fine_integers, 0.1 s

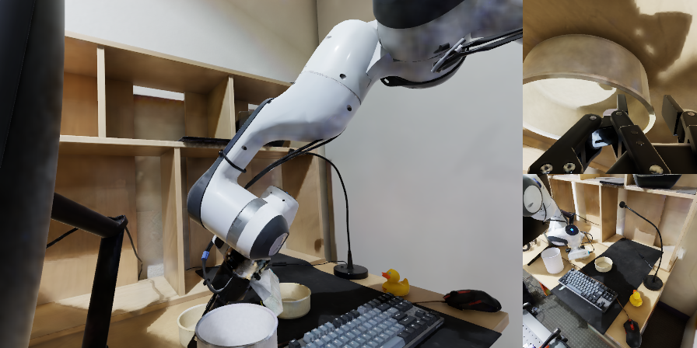R 640 283 30, 34 44 -83, -83 56 -5, 40. Camera 111 450 331, 84 -54 5, -54 -84 -5
64029,28290,2969,-12315,22667,3181,3965

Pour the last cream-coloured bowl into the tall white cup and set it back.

64098,28226,3289,-12288,22682,3182,4028
